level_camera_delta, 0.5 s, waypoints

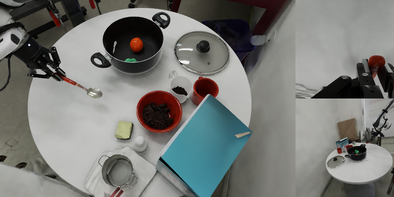R -310 562 377, 45 88 -17, 40 -3 92, 16. Camera 674, 0 89 46, 100 0 0

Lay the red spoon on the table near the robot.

R484574482493499491484
